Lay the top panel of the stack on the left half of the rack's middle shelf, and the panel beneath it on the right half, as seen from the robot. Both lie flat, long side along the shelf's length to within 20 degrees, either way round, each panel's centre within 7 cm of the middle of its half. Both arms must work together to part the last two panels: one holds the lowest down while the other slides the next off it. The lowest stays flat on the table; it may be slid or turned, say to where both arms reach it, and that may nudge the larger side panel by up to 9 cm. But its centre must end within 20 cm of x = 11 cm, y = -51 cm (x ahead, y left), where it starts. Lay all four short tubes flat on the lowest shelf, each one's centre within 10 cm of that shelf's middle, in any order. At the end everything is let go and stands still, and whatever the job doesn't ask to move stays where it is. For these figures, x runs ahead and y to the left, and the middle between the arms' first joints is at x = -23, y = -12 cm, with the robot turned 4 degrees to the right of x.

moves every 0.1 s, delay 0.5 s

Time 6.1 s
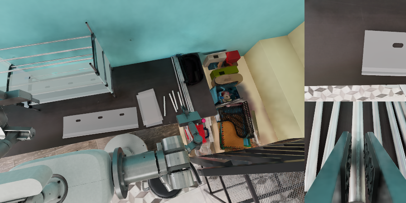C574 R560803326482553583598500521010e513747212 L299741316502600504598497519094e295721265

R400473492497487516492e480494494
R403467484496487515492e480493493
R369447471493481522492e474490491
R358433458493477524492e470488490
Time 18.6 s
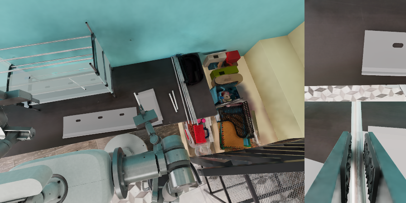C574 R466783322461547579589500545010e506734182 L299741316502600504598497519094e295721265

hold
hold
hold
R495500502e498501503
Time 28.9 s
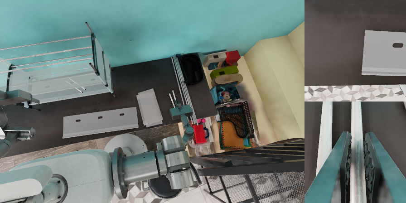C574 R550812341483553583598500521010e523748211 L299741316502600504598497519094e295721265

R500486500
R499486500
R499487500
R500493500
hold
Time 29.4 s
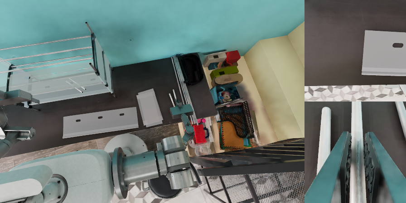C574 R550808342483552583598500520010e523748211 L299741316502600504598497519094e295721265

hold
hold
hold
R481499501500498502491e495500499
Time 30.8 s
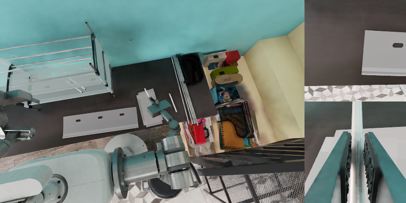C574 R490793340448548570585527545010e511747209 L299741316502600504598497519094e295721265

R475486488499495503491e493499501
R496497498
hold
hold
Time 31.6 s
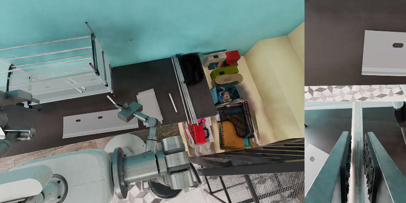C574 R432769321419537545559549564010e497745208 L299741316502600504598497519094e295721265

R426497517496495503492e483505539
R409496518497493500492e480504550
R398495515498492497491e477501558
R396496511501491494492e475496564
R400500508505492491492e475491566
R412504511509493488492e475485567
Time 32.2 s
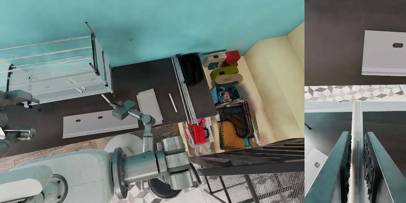C574 R418770325417537542556553564010e494746215 L299741316502600504598497519094e295721265

R429508516514495485492e476480566
R447508525517497485492e479476562
R463508533519498486492e481474556
R477505540519499488492e484473548
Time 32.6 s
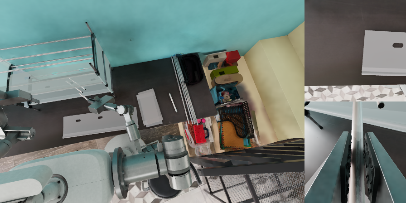C574 R376769330415543531551552568010e484745239 L299741316502600504598497519094e295721265

R487501541518500490492e487475539
R494498535514500493492e491480528
R497497522509500496492e494488516
R499498509503500498492e498495506
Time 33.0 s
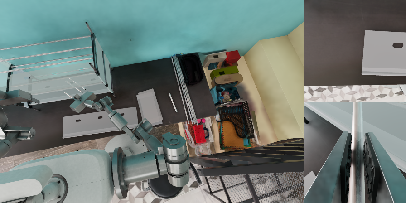C574 R348774337423553536555527579010e475737264 L299741316502600504598497519094e295721265

hold
hold
hold
hold
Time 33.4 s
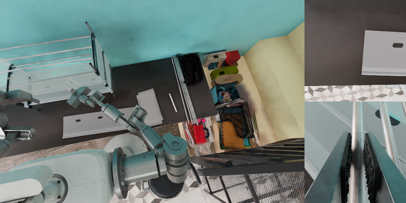C574 R343774351429553547557502582010e470729279 L299741316502600504598497519094e295721265

R500504500
R500509500
R500509500
R500507500
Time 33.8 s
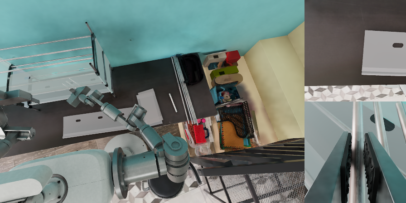C574 R343774353430553548556500583010e469728280 L299741316502600504598497519094e295721265

R500505500
R500504500
R500502500500500500514e503499505
R500500500500500500511e503499505
hold
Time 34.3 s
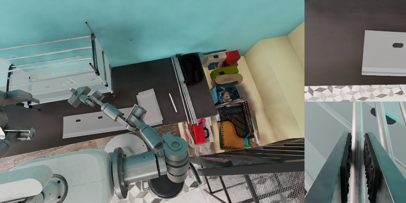C574 R343777353430553548557500582010e469728280 L299741316502600504598497519094e295721265

hold
hold
hold
R502495498
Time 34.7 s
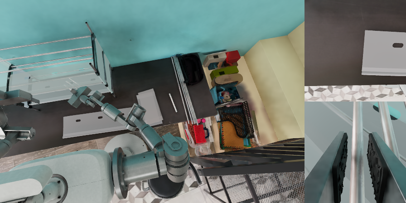C574 R342779352430553548557500582019e469727280 L299741316502600504598497519094e295721265

R504489497
R504491498
R506493497500500500507
R507492495500500500507
R505495497e509503504
R502499499e505500506
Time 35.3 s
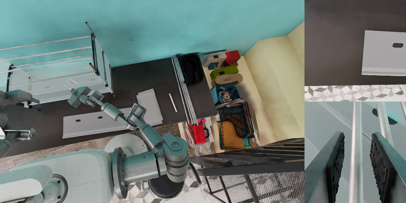C574 R343776352430553548556500583021e470728281 L299741316502600504598497519094e295721265

hold
hold
hold
hold
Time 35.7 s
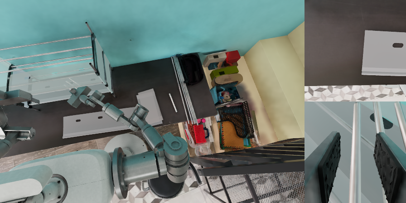C574 R345773351430553548556500583028e473730281 L299741316502600504598497519094e295721265

R500500497499500501500e501502496
R500500487496500503500e502508488
R502499474491500505500e505514477
R507497466487500508500e508520467
R515494466485500510500e511523457
R527493471484501511500e512523449
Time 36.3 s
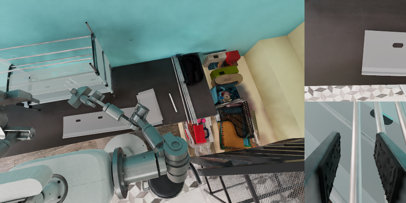C574 R345773350430553548556500583028e474730280 L299741316502600504598497519094e295721265

R542493479484504513500e514522442
R558496488486506513500e517519437
R573503494490507511500e518515436
R586509497493509508500e519510436
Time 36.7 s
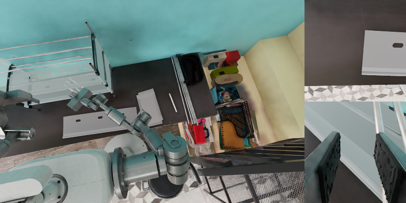C574 R347771340425552540555516582028e477736270 L299741316502600504598497519094e295721265

R595514497495510505500e518505438
R597517495497510503500e517501443
R592518491499509500500e517498449
R581516488501508498500e514496457
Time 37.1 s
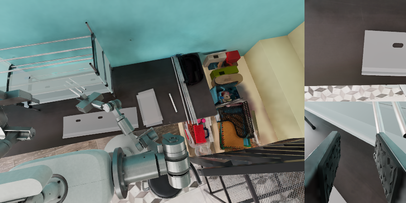C574 R367767333418545535554541574028e483744247 L299741316502600504598497519094e295721265

R562512489501506497500e511496468
R536508492500503498500e506497482
R514503496e503499493
R503501499
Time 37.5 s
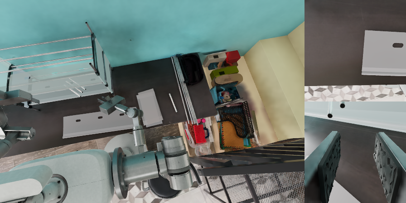C574 R405772333420542544560548564028e490746224 L299741316502600504598497519094e295721265

hold
hold
hold
R506502502500501500500e500500499
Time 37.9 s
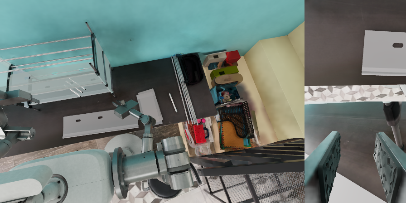C574 R427777329425544549566545560028e494745212 L299741316502600504598497519094e295721265

R521509506501503499500e502500498
R543517510501505497500e505500498
R563524512502506495500e508501498
R581529512503508494500e510501497
R596532508503510493500e512501496
R608531502504511491500e514501495
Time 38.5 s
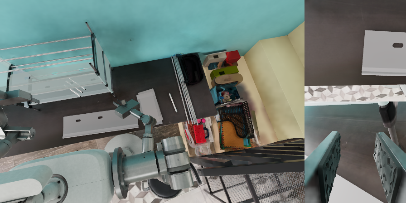C574 R431777330426544551567544560028e495745211 L299741316502600504598497519094e295721265

R615528496504512490500e516501494
R617524488504512489500e517501494
R615519481505511488500e516500494
R607513476505510488500e516500494
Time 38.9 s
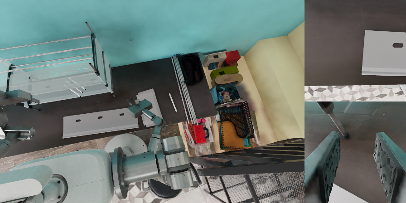C574 R458787335435547559576536554028e498745211 L299741316502600504598497519094e295721265

R596507473504510488500e515500494
R580503474503508490500e512499494
R559501479502506492500e510500496
R535500487502504495500e505500498
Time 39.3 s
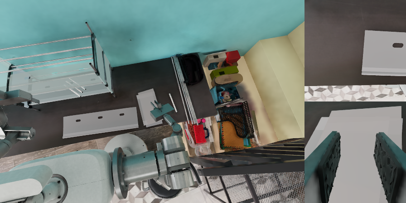C574 R506798333453551572588520543028e505746209 L299741316502600504598497519094e295721265

R513500494e502500499
R502500499
hold
hold
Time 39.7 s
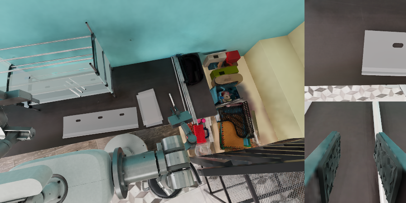C574 R543801323471553580595503533028e510746206 L299741316502600504598497519094e295721265

hold
R499506502
R498511505
R498512506
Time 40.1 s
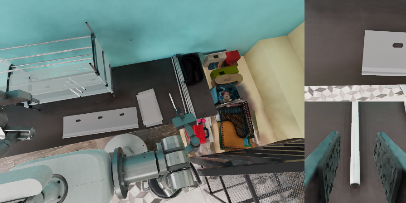C574 R549801321475553581595499530028e511746206 L299741316502600504598497519094e295721265

R498512507
R498512506
R498511505e505501503
R499510505e506501501
R499507503
R499505502
